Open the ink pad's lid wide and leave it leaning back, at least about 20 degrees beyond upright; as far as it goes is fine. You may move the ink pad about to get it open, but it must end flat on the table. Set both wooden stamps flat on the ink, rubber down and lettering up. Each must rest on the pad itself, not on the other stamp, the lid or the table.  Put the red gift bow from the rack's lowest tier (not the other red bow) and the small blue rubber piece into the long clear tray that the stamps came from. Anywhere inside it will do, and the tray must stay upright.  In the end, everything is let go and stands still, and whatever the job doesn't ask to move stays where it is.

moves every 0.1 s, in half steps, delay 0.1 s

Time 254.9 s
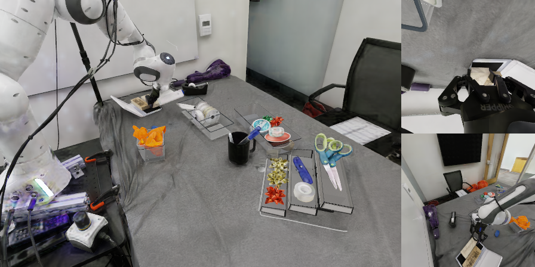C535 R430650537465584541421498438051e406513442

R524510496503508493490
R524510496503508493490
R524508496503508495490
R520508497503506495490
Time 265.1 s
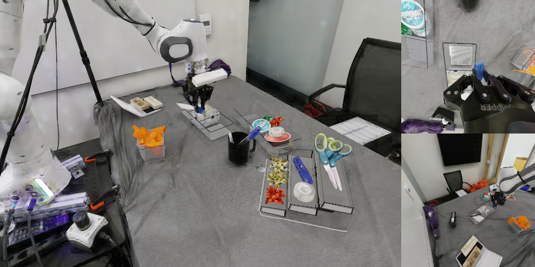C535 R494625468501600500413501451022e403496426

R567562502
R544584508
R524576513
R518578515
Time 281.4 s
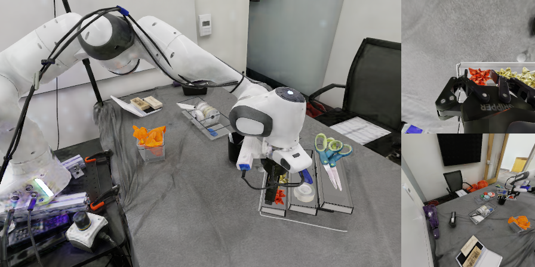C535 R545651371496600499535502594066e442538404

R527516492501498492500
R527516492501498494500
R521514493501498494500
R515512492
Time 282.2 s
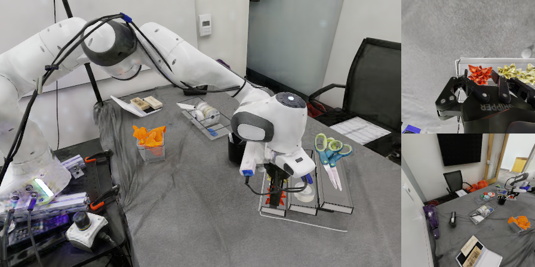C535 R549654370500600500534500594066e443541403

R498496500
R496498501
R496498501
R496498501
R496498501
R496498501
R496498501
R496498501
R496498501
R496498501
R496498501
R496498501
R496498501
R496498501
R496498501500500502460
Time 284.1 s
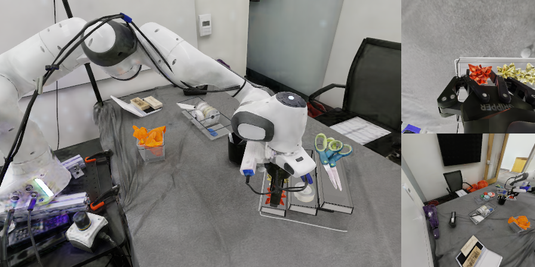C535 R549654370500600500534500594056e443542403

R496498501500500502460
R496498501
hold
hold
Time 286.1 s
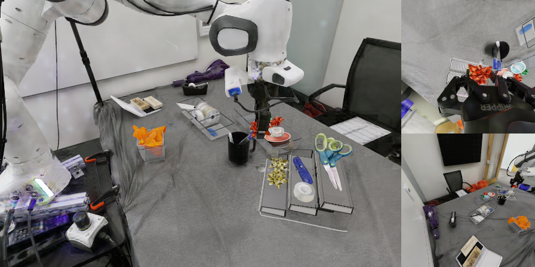C535 R537602392498600501510499599056e423506414

R478492558497472496490
R482492569497468494490
R492492556497474492490
R493492562499474492490
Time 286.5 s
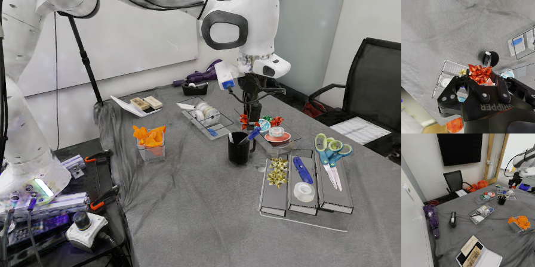C535 R531602403496600501498499600056e418502417

R494492566499472490490
R493492574499468490490
R499492559499474490490
R497492565499474490490
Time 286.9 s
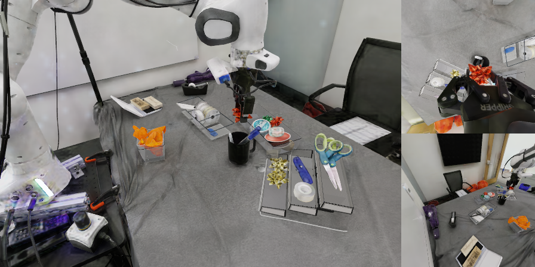C535 R526602413495600501486499599056e414500419

R498494569501472490490
R495494578501468490490
R501492563501474490490
R501496564501474490490
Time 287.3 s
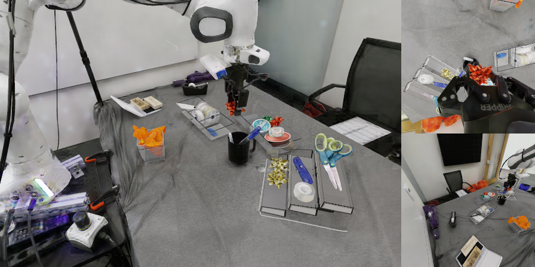C535 R522602424495600500474498596056e411499422

R502500568500474488490
R500504579500472488490
R505504562498478488490
R505512564499482490490
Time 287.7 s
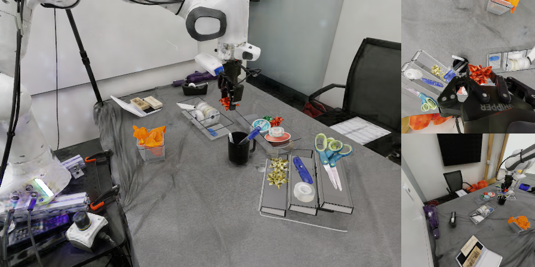C535 R519603435495600500463498593056e408498424

R508522566501484490490
R509530573501484490490
R514526556500488488490
R519538558498490488490
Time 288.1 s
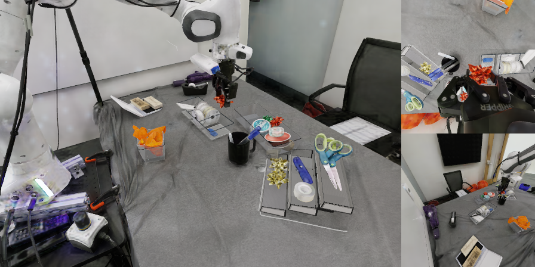C535 R515606446495600501456497590056e407498426

R523548559498494488490
R524560567499496490490
R529552556501498490490
R531554560501502490490
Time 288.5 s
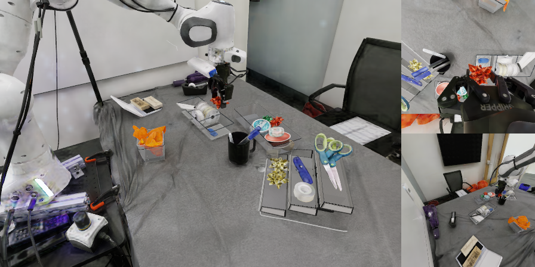C535 R512612454495600500452498588056e406500429

R534556566500504488490
R533562576500504488490
R536552565500504488490
R538560563501504490490
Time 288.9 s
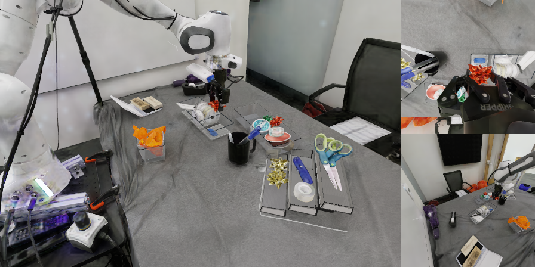C535 R510620462495600499452498587056e407504433

R537568561501504490490
R537572559502504490490
R540588549502504490490
R542596536502504490490
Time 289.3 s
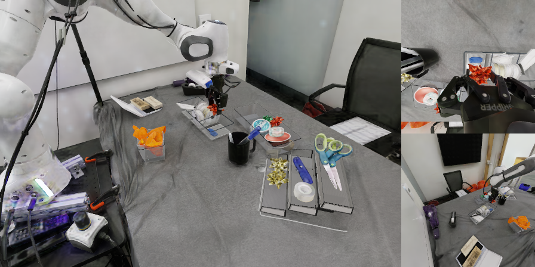C535 R509628469495600499451499587056e409510437

R544580526502504490490
R545576518502504490490
R545566516505504491490
R543560516505504491490
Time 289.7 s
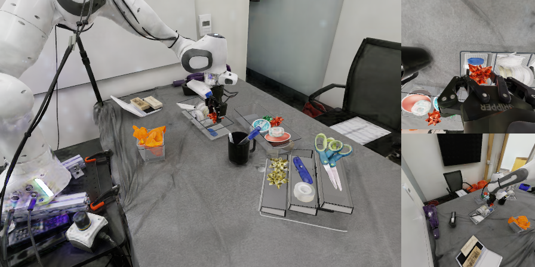C535 R509640470496600498452500587056e411516441

R543554516505504491490
R541548516505502491490
R541542518505502491490
R539536518505502491490
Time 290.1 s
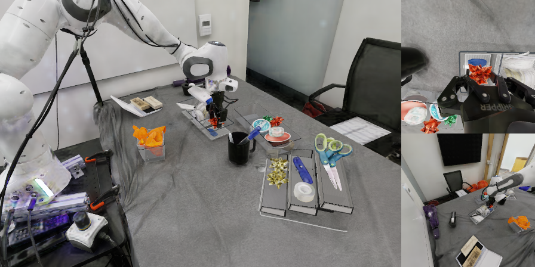C535 R509646470496600498452500588056e413520442

R539528516505502491490
R539526516505502491490
R539528515507502491490
R537530515507502491490
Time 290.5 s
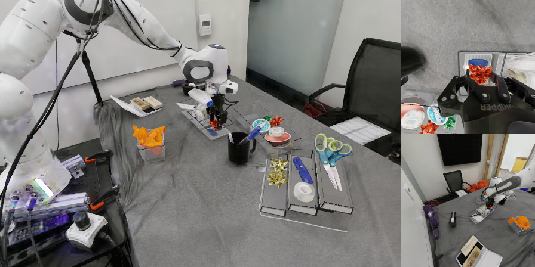C535 R509649471496600497452500588056e413522442

R537530515507502491490
R537526515505502491490
R537520515505502491490
R537516515505502491490
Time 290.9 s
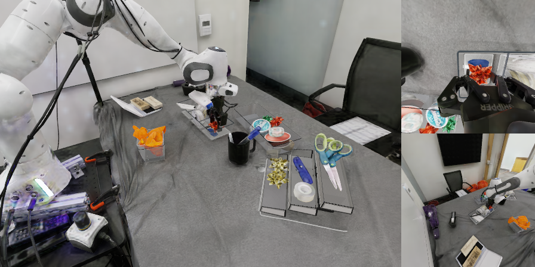C535 R509651471496600497452500588056e414523443

R537514515505502491490
R536514513505502493490
R536514513505502493490
R530514510505502493490
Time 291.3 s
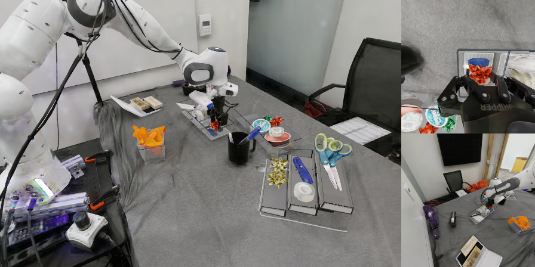C535 R511651471497600498453500588056e414524443

R521512507
R509506505
R503502504
R498498502
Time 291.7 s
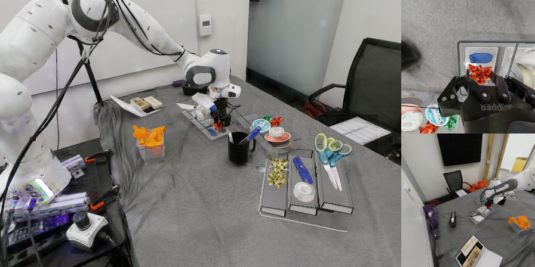C535 R514653472500600500453500588056e416527442

R498498500
R496496499
R496496499
R496496499
R496496499
R496496499
R496496499
R496496499
R496496499
R496496499
R496496499
R496496499
R496498499
R496498499
hold
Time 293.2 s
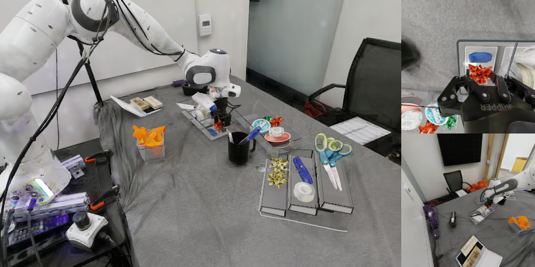C535 R514653473500600500453500588056e416527442

hold
hold
hold
hold
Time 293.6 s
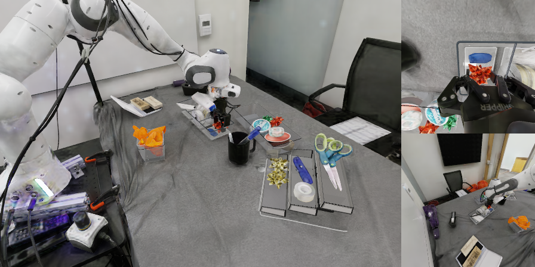C535 R514653473500600500453500588056e416526442

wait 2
R502500500500498500514
R502500500500498500511
R502500500500498500511
R502500500500500500505
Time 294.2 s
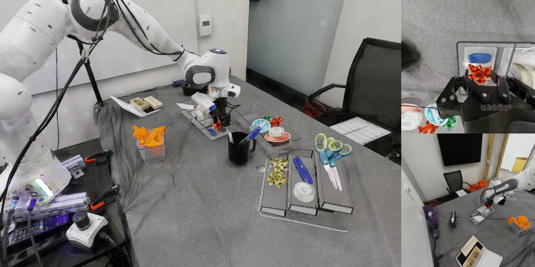C535 R514653473500600500453500588064e416526442

hold
hold
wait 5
R502472500
R502442500
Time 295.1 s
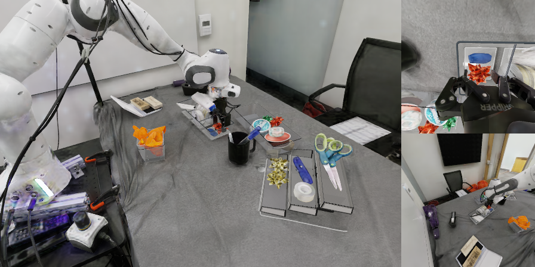C535 R514653473500600500453500588067e416526442

R500414498
R493398495
R476388489497498505500
R463384483495500507500
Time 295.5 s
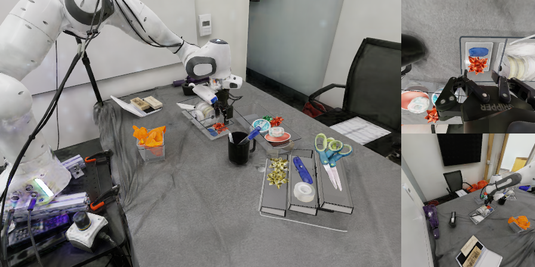C535 R517642474502600502453499588067e414521441

R448380477495500507500
R437376471495502507500
R429374468495504507500
R422372467495504507500
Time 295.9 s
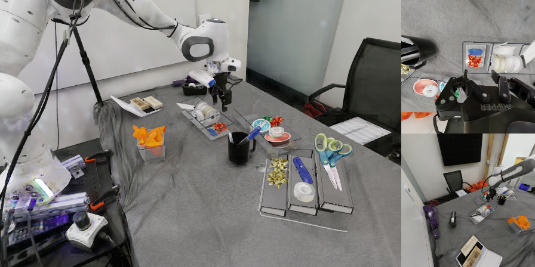C535 R514624472502600502451500587067e408510437

R435410473497504507500
R450448479497506505500
R465482483495506505500
R478500485493506505500
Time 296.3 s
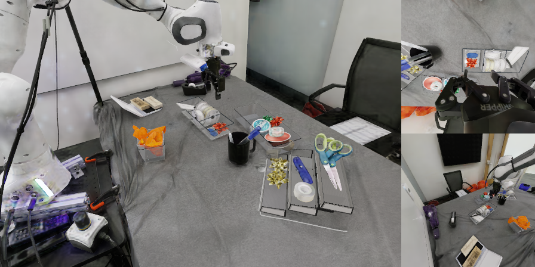C535 R507610470501600503451498587067e401499433

R486504488492506503500
R491500491494504503500
R493496495494504501500
R497496496
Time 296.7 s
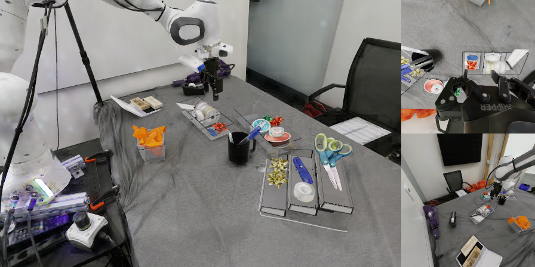C535 R505611469500600501452499588067e400498432

R500496498
hold
hold
hold
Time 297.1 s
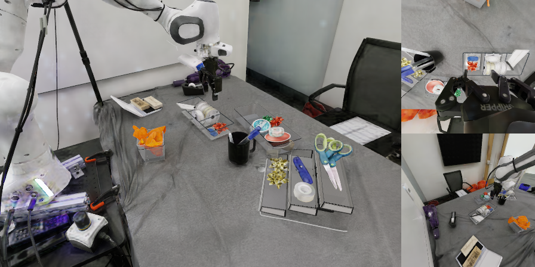C535 R505610468500600499453500588067e400498432

hold
hold
hold
hold
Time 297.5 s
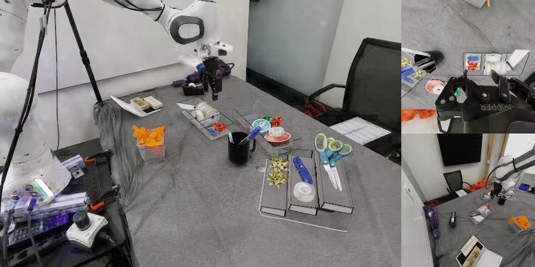C535 R505610468500600499453500588067e400498432

hold
hold
hold
hold
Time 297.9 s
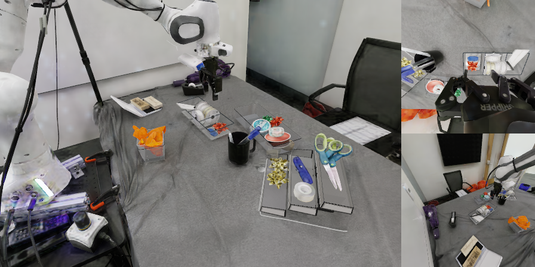C535 R505610468500600499453500588067e400498432

hold
hold
hold
hold
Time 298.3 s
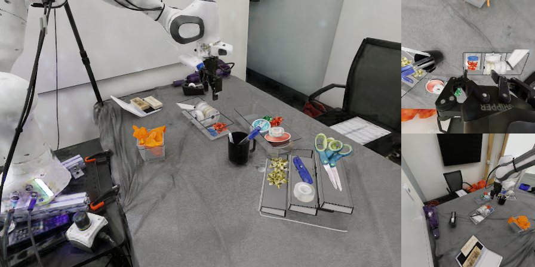C535 R505610468500600500453500588067e400498432

done
